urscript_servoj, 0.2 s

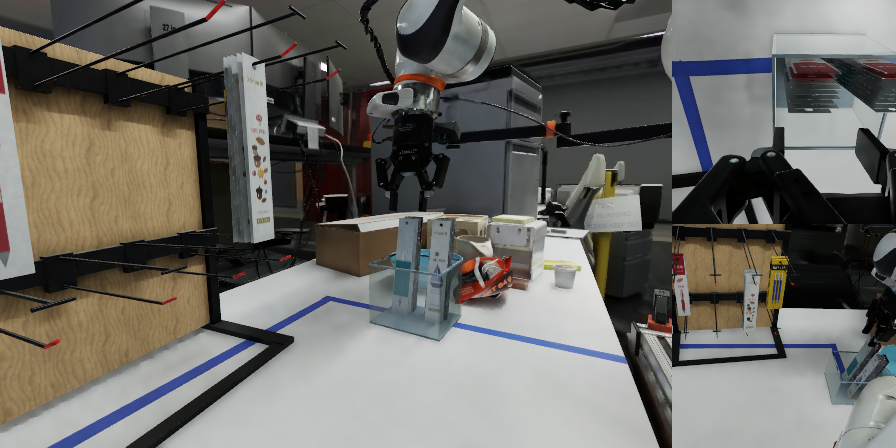R joints 56 -19 -85 -135 -13 129 -106, 425 -210 210, 0 18 -98, -100 6 1, 53. Camera 191 398 267, 54 -83 -13, -84 -54 -2
servoj([0.9803, -0.3395, -1.4883, -2.3632, -0.2206, 2.2581, -1.8535])
rq_move(100)

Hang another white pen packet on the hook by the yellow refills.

servoj([1.0065, -0.3411, -1.5083, -2.3603, -0.2072, 2.2663, -1.8572])
rq_move(99)
